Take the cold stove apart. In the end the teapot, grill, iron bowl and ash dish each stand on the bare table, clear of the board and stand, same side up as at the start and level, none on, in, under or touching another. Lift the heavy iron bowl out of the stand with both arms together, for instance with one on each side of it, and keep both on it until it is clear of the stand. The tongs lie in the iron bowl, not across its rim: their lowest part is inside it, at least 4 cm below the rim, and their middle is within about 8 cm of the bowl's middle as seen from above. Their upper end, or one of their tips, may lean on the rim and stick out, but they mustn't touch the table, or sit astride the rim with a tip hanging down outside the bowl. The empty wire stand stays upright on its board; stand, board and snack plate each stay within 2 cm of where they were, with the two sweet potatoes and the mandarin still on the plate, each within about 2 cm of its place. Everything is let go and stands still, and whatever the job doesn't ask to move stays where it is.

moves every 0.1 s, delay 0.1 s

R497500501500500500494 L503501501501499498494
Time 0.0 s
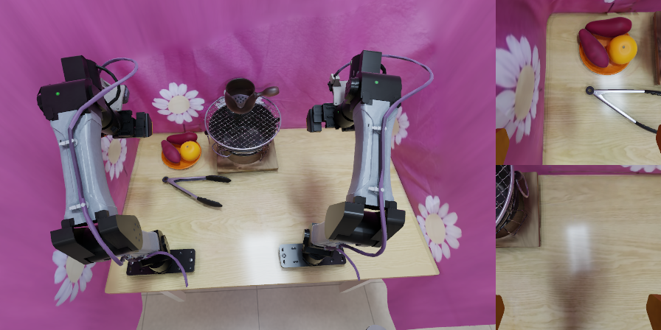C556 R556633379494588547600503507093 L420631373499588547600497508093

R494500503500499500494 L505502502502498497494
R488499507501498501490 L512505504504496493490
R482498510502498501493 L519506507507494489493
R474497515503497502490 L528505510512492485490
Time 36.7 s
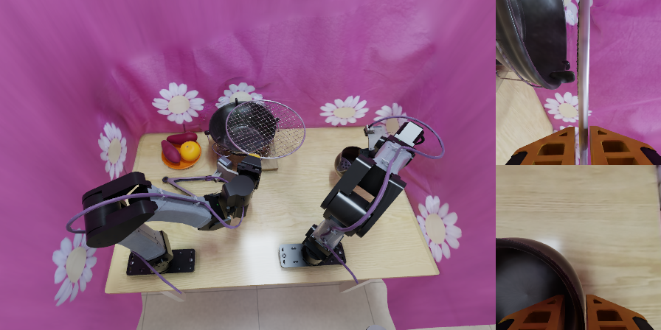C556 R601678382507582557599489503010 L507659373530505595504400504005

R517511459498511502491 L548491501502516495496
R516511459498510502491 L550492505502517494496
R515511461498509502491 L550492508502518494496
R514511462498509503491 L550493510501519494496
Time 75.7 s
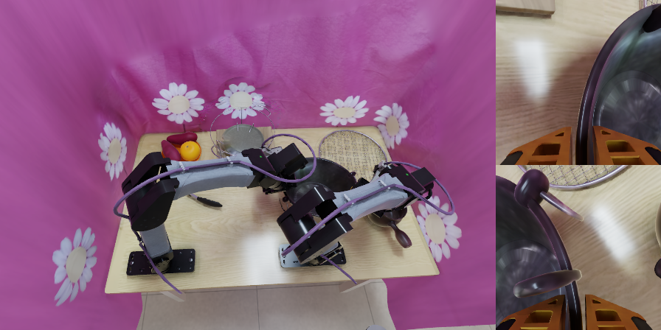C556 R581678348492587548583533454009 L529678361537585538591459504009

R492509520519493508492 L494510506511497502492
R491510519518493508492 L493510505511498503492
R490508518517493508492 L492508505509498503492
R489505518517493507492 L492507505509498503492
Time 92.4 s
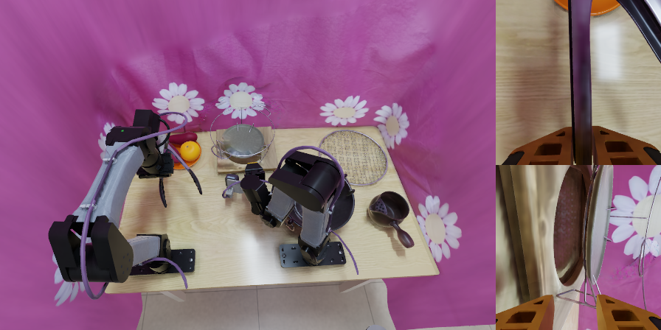C556 R505696384486532594494405532024 L436670364502597524599496511007

R498495505
R498496504
R499498502
hold
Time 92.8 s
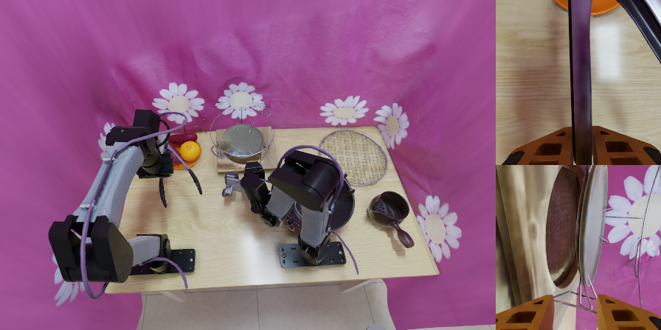C556 R504695385486531594495405530024 L436670364502597524599496511007

hold
hold
hold
hold
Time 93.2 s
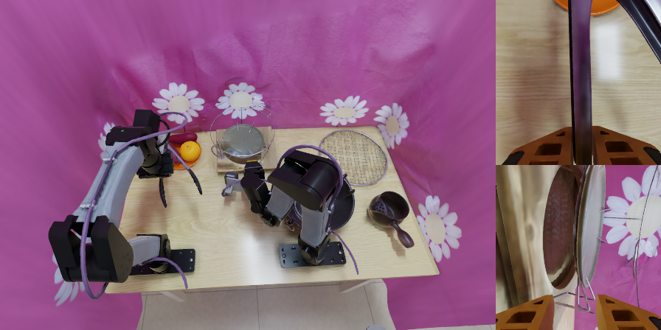C556 R504695385485530594495405530024 L436670364502597524599496511007

R499500502
R499500505
R497499510
R496499513
R494500514
R494502513
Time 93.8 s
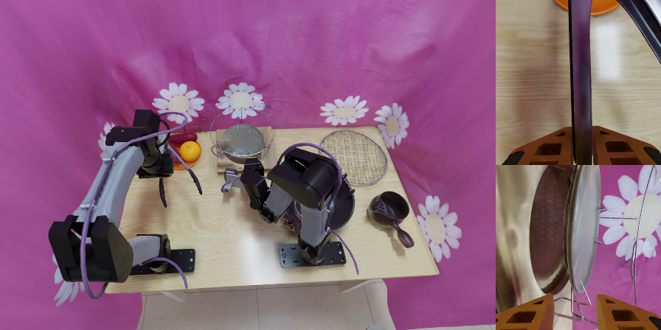C556 R504693389486529595496404528024 L436670364502597524599496511007

R496504511498498497500
R497506510498498497500
R498507508497499497500
R497508507497499497500
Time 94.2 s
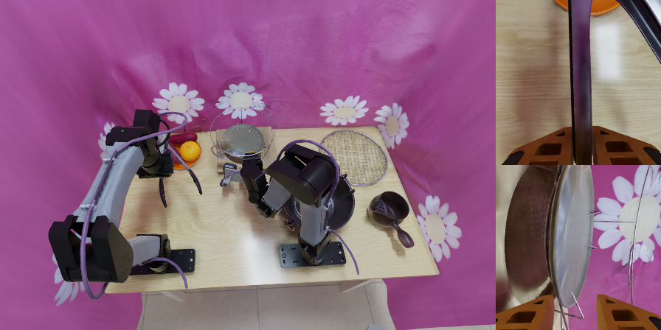C556 R503693393486528595497404528024 L436670364502597524599496511007

R497506505498499497500
R499508505497499497500
R499510505497499497500
R500512504497499497500
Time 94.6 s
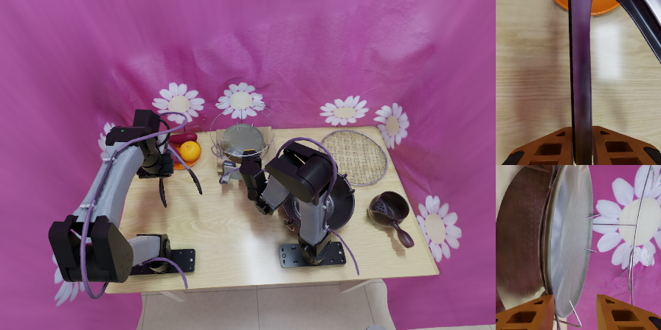C556 R502692396485527595497404527024 L436670364502597524599496511007

R500513503497499497500
R501513500497499496500
R501512499496499496500
R501513498496499496500
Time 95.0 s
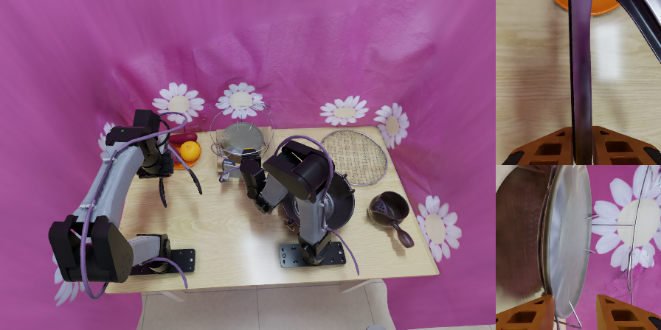C556 R501692397485526595498403526024 L436670364502597524599496511007

R502513498495499496500
R501513498495499496500
R501512497496499496500
R502512497496499496500
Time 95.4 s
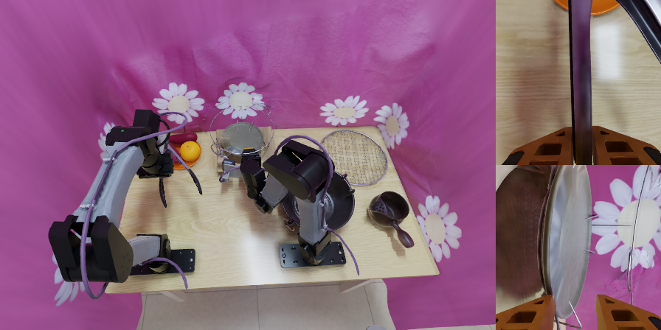C556 R501692397485526595498404526024 L436670364502597524599496511007

R502512497496500496500
R502512497496500496500
R502510497496500496500
R502507496496500496500
R502504496497500497500
R503502495497500497500
R505503493497500497500
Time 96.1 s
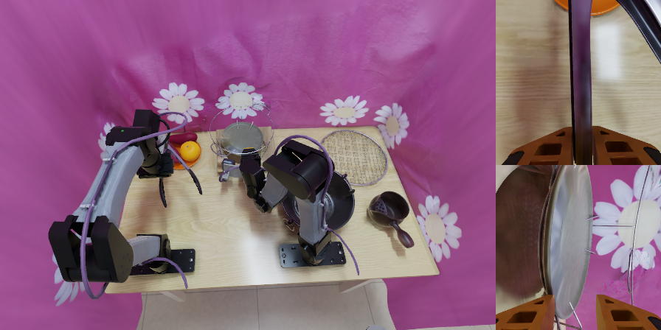C556 R501693398485527595497404527024 L436670364502597524599496511007

R506504491497500497500
R508507492497502497495
R509510492497503497495
R510511493498504498500
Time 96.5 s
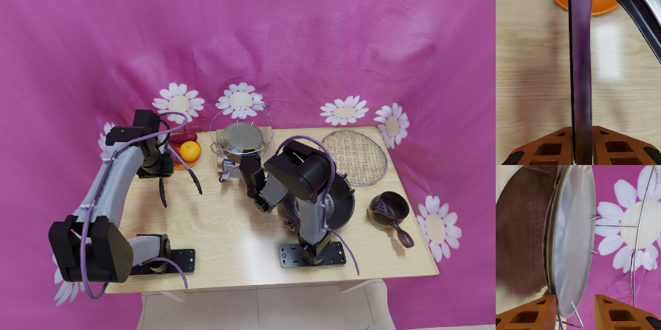C556 R502694397485529594495404529021 L436670364502597524599496511007

R508506496500505501500
R507500498502505503500
R506497498503505503500
R506496498503505503500
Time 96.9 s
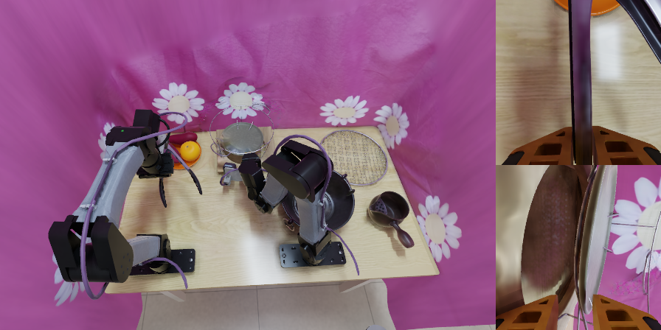C556 R503697396486533593492406532019 L436670364502597524599496511007

R506496498503505503500
R506497497502505503500
R506497497502504503500
R507497498502504502500
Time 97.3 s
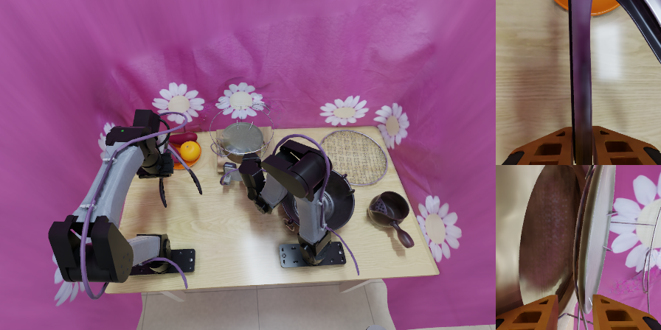C556 R503697396487532594493405532019 L436670364502597524599496511007

R506497498502503502500
R504497499
R501497499
R499497500
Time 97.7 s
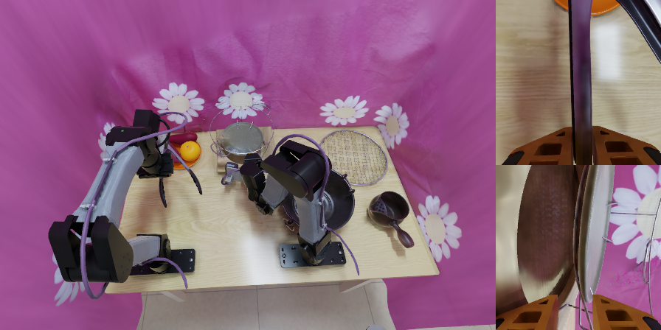C556 R505697396490531595495405531019 L436670364502597524599496511007

R498497500
R498497500
R498497500
R498497500
R498497501
R497497501
R497497501
R498497501
R498497501
R498497501
R498498501
R498498501
R498498501
R498498501
R498498501
R498498502
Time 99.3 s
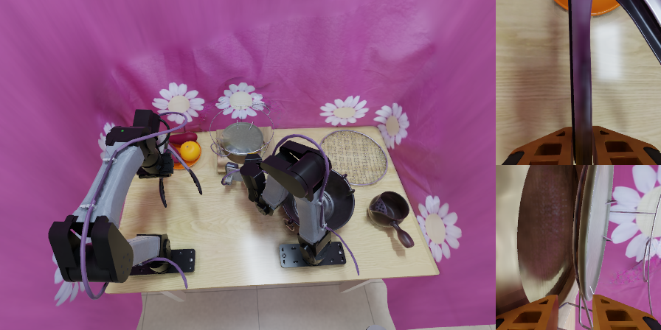C556 R505697396491531595496405531019 L436670364502597524599496511007

R498498503
R498498505
R498498507
R497497509
R496498510
R498500509
R500502508
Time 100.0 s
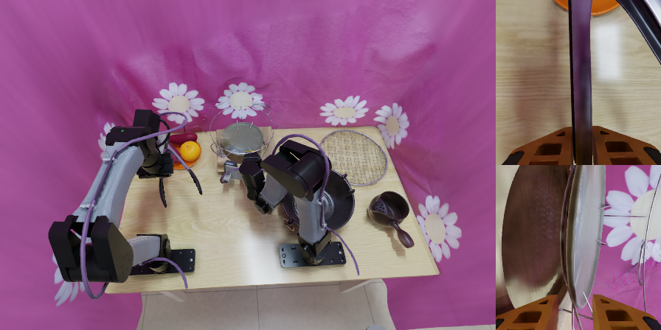C556 R503695398489529595498404529019 L436670364502597524599496511007

R501504506498500497500
R501505505498500497500
R502505504498500497500
R502506504498500497500
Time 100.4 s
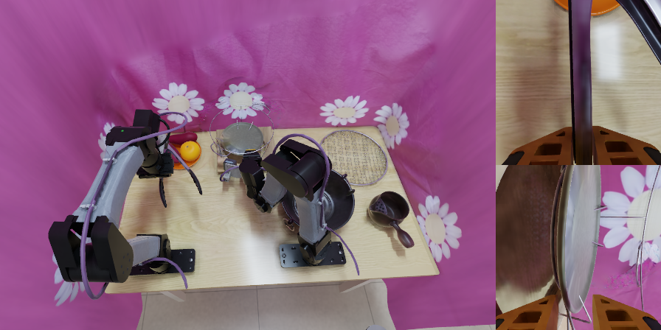C556 R503695398489528595498404528019 L436670364502597524599496511007

R502506503498500497500
R502505503498500497500
R501504501498500497500
R501504500
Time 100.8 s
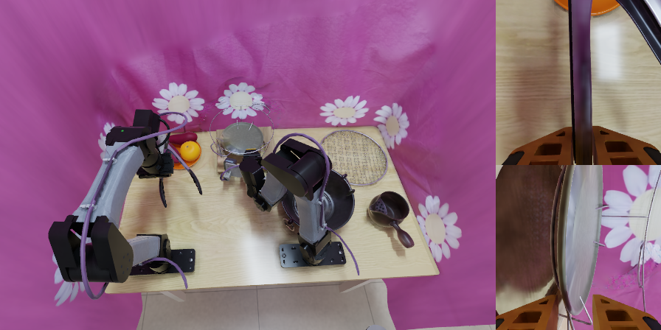C556 R504696399490530595497405530019 L436670364502597524599496511007

R501503499
hold
hold
hold
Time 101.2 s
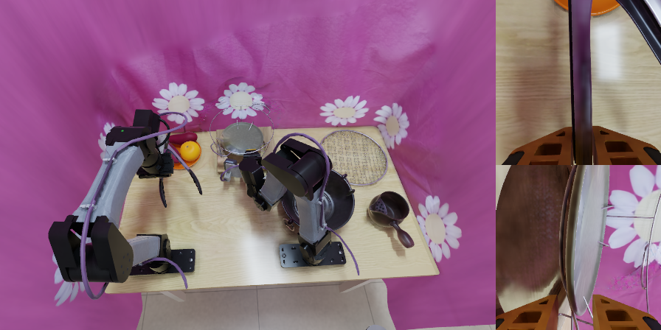C556 R504696399490531595496405531019 L436670364502597524599496511007

hold
R500500500501500500493
R500501500501500500493
R500501500501500500493
hold
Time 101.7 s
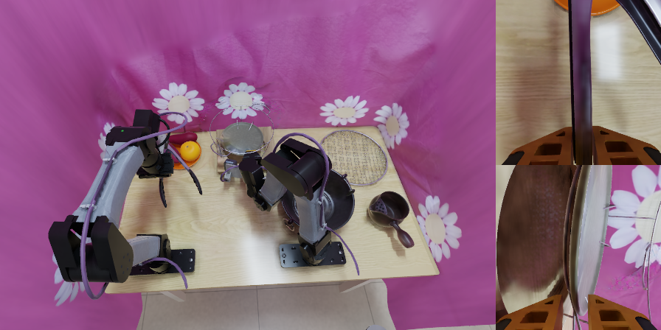C556 R504697399490532594495405531011 L436670364502597524599496511007

R500497500
hold
hold
hold
hold
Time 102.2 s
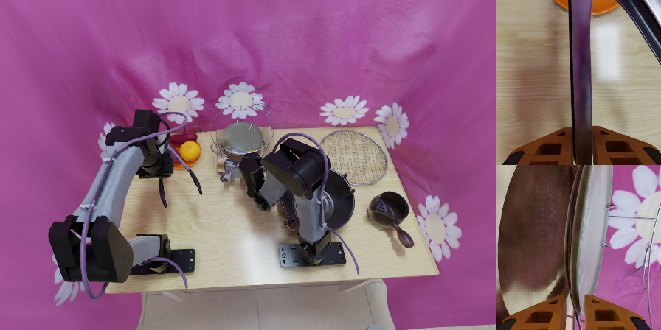C556 R504697399490531594495405531008 L436670364502597524599496511007

hold
hold
hold
hold
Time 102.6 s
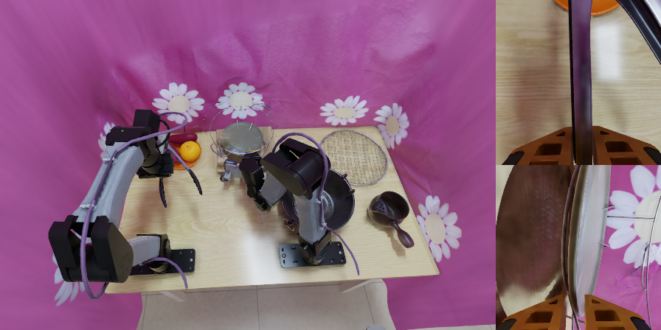C556 R504697399490531595495405530008 L436670364502597524599496511007

hold
hold
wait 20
R500500500500500500507
R500501500500500500507
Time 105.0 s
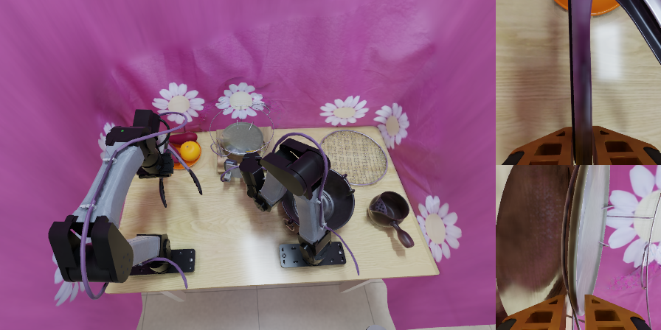C556 R504697399490530595495405530009 L436670364502597524599496511007

R500500500500500500505
hold
hold
hold
R500501500499500500492
